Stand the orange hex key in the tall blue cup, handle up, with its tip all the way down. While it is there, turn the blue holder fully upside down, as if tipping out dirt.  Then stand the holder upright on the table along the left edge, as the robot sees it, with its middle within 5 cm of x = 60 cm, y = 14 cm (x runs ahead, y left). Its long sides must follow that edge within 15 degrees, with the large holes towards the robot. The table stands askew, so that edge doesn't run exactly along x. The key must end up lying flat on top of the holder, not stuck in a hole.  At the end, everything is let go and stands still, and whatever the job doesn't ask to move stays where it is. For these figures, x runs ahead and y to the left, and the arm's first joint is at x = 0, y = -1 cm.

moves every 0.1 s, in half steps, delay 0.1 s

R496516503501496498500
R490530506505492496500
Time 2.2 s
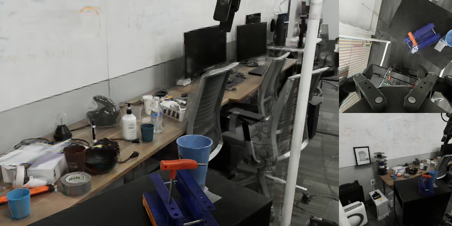C519 R521517413477595478523527594088e638448364

R479570514510482490491
R466606520517472486491
R459636525519464481486
R452652529521460477493
R451656532522458476487
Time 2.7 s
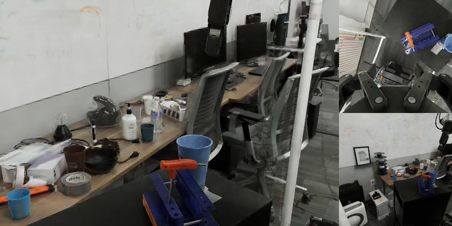C519 R517531415485597482513520597074e629446367

R448656533522456476493
R450650534521456477488
R450644534521458477494
R453624531519462481491
R454604530516466484500
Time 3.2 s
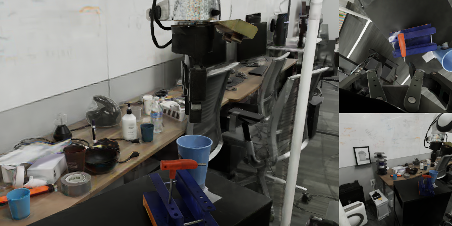C519 R510560419503600494490506599058e607444375

R462570525511476488495
R471544520508482493500
R479518518505488496500
R486502513503492499500
R490494510502494501500
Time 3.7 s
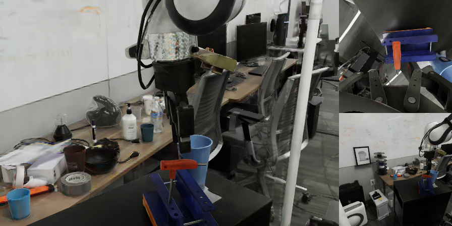C519 R505573421510599500479502598052e593446379

R493492508
R493494508
R496494507
R496494507
R497496505
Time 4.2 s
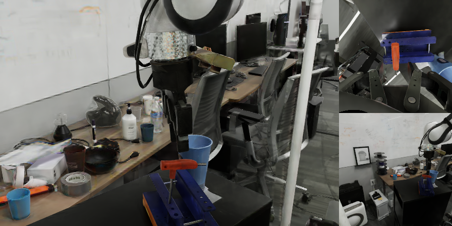C519 R504573422509600501477501597052e592447379

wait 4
R502508501
R500512500
R498528499501498498500
R496542498
R494554499500496500494
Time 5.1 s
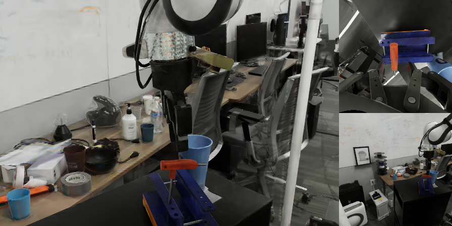C519 R504574423510600501476501597052e591447380

R494560499500496500494
R496556498499496502493
R497550496
R500536496499496502500
R503524495
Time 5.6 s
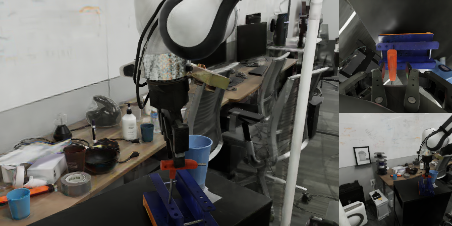C519 R503583423510599502474501597044e586449382

R503514495
R503508495
R503504495
R503504495
R503504495
R504504493
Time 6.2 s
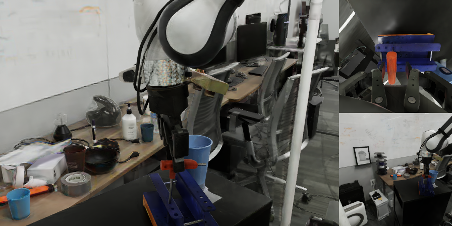C519 R502585423510599502473501596044e584449382

R506504494499502502460
R503502495500502500460
R502498496500502500460
R499496497500502500469
R500496500500502500479
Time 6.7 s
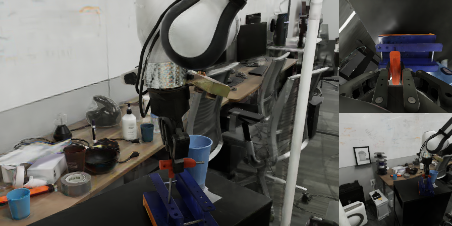C519 R503586423510599502472501596020e584449382

R500496500500502500480
R500496500500502500480
R500496500500502500480
R501496498
R501496498
R501496498
R501496498
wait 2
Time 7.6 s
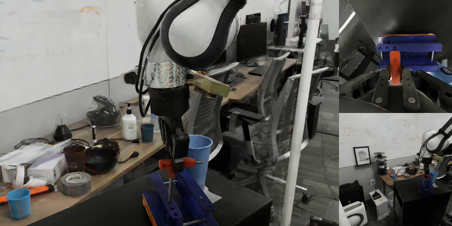C519 R503585423510600502473501596020e584449382

R501488498
R501478498
R501452498501500494490
R499426497502500492490
R498392499502500492490
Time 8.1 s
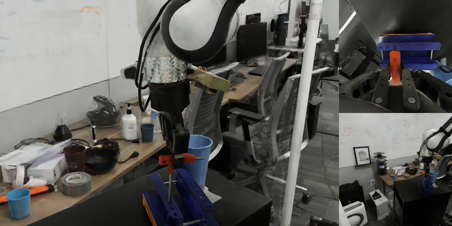C519 R503581422510599502474501597020e588448381

R499368502502498492490
R503350504504498493490
R504342505505498496490
R511358522504502497490
R516376538504508497490
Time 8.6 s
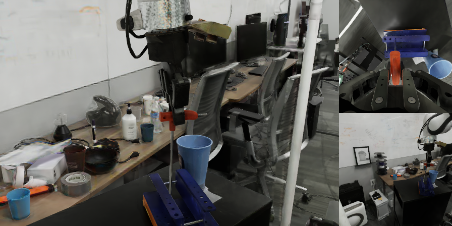C519 R504557422512599501475502597020e597445378

R528416574503520499490
R536448606503530499490
R545486639502542501490
R551508657502548501490
R550522664502552501490
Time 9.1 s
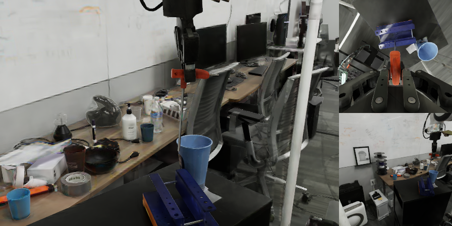C519 R511542436509600500491501600020e605444377

R540528665501552503490
R527530647501548503490
R514530628501542503490
R500524596501530503490
R490520569502520501490
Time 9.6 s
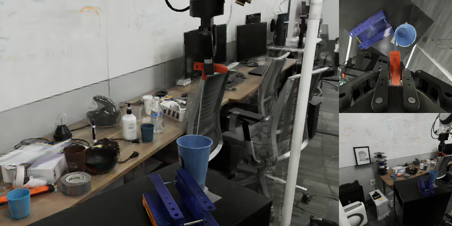C519 R523545463506600497524501597020e602445382

R482514542500510500490
R480512528
R480510521
R482510520
R485512519
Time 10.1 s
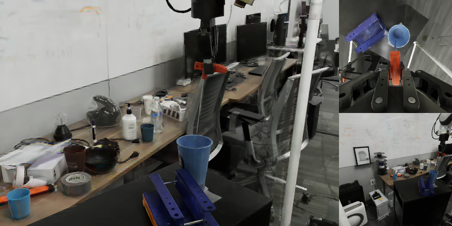C519 R523545466506600497527501596019e599446384

R485512519
R486512517
R490510515
R493506508
R496500503
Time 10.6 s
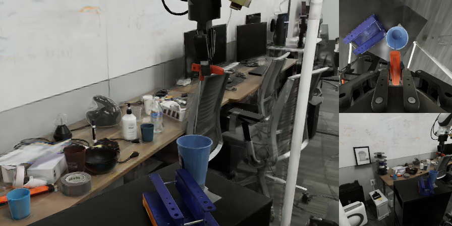C519 R521547468506600497528501596019e597447386

R498496499
R500496496
R502496496
R505498496
R505498496
R505498496
R505498496
R503498495
R503498495
